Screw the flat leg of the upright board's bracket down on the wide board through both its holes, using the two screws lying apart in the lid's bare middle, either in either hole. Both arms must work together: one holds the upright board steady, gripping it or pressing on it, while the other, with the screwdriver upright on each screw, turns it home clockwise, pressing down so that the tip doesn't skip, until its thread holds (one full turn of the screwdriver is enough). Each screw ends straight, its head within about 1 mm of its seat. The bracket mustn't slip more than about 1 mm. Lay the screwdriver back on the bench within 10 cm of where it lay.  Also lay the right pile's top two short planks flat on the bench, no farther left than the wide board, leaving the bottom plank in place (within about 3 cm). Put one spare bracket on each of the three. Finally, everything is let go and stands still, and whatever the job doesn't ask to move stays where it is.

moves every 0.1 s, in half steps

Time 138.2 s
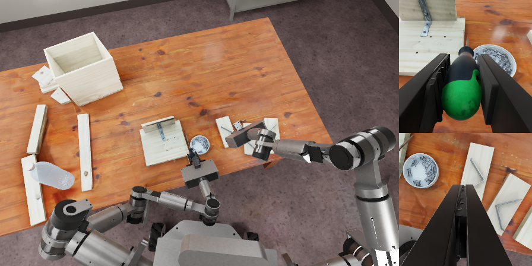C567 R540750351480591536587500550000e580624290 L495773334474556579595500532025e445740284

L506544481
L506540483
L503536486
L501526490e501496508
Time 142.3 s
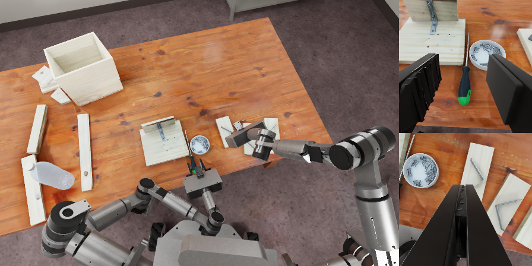C567 R540750351480591536587500550000e580624290 L497765323475556579595500531046e452733290

R500500500500500500540 L482526588494502499460
R500500500500500500523 L478530603494502499481
R500500500500500500505 L476528601
L476528601496500500500
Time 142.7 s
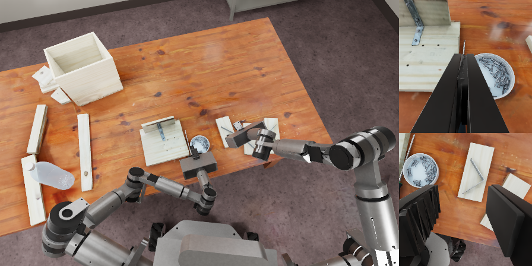C567 R540750351480591536587500550045e580624290 L493772345477560577596500529000e442730301

L478530601494502499500
L479528598
L475528595496500498500
L478528583
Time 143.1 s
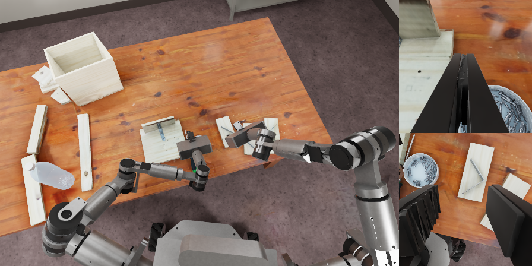C567 R540750351480591536587500550045e580624290 L489779366479563575596500528000e435727308

L481528570498500500500
L481528556
L484526546498500500500
L489528531
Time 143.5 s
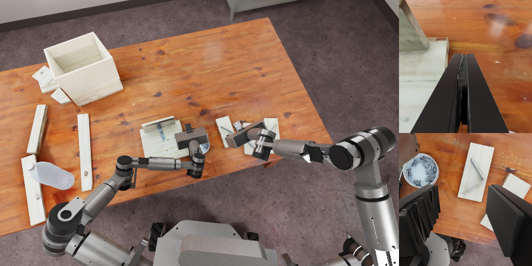C567 R540750351480591536587500550045e580624290 L486785378480565574596500527000e432726310

L490528521
L493524515
L493522513
L495516509
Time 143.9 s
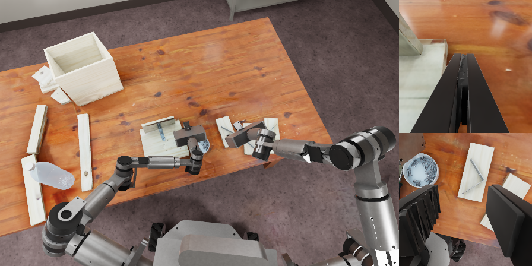C567 R540750351480591536587500550045e580624290 L484789382479564574596500527000e432726310

L496510504
L500504502
hold
hold
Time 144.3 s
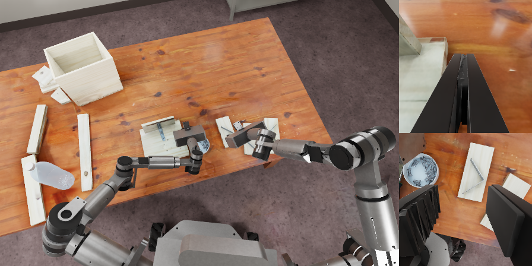C567 R540750351480591536587500550045e580624290 L484790382479564574596500527000e432727310

hold
L492500499
L483498496
L485502493
L486502497
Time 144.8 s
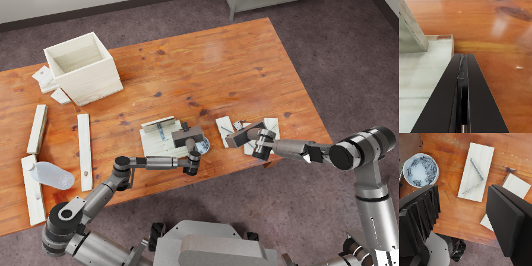C567 R540750351480591536587500550045e580624290 L482791381480565574596500527000e430727310

L488500497
L488500497
L488500499
L488500499
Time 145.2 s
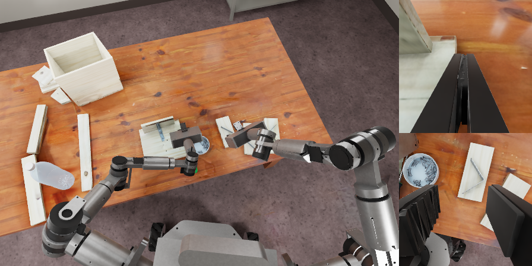C567 R540750351480591536587500550045e580624290 L480790380481565574597499526000e427728310

L488502499
L486502499
L492500499
hold
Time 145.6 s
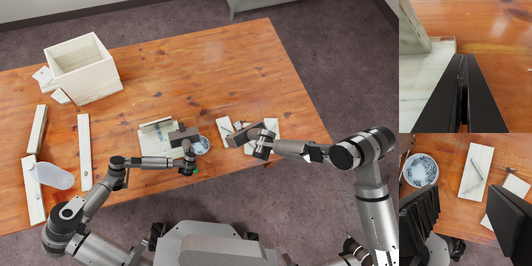C567 R540750351480591536587500550045e580624290 L479790380481564574597499526000e425728310

hold
hold
L508490499
L516480500
L523464488
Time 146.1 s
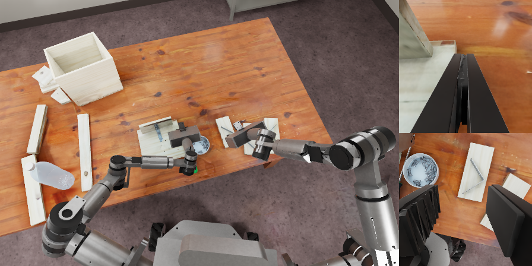C567 R540750351480591536587500550045e580624290 L479788380479564573596500527000e426727311

L524448476
L530446453500500500540
L532450437500500498540
L537454422500502498524
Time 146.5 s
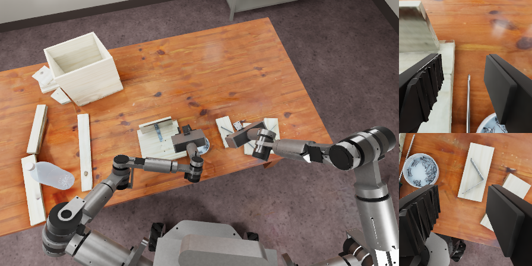C567 R540750351480591536587500550045e580624290 L484777369478565573596501528043e430726310

L539458410500502500505
L537458406
L537458408
L538462414
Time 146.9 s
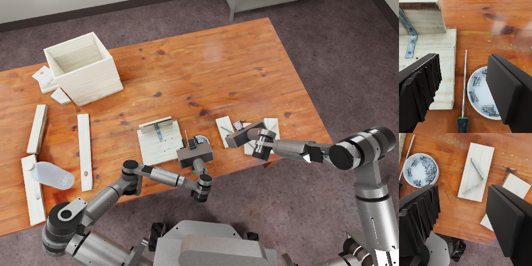C567 R540750351480591536587500550045e580624290 L491767349478564573596501528045e439728306

L536464418
L523478450
L512490479
L503496492
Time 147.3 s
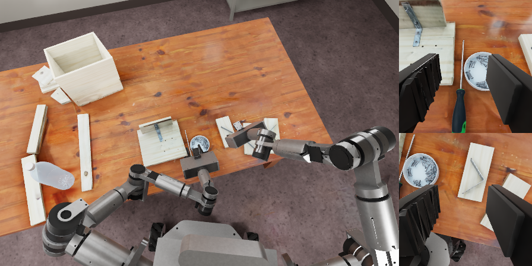C567 R540750351480591536587500550045e580624290 L496763339479565573596501527045e445728302

hold
hold
hold
hold
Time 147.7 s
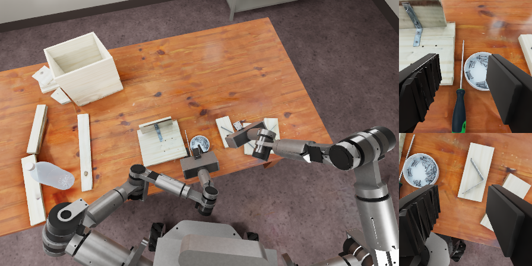C567 R540750351480591536587500550045e580624290 L496763339479565573596501527045e445728302

hold
hold
hold
hold
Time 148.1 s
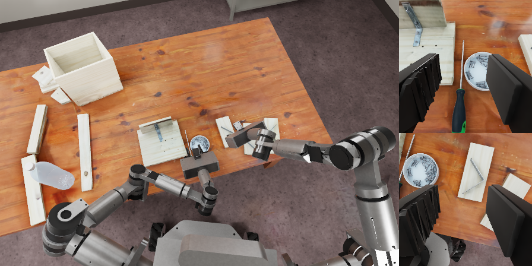C567 R540750351480591536587500550045e580624290 L496763339479565573596501527045e445728302

hold
hold
hold
hold
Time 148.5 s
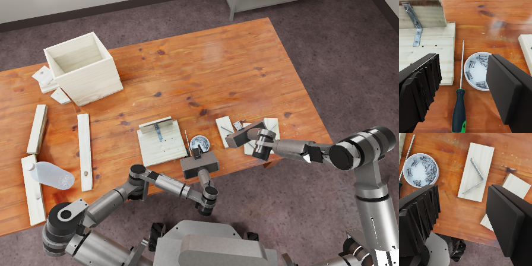C567 R540750351480591536587500550045e580624290 L496763339479565573596501527045e445728302

done
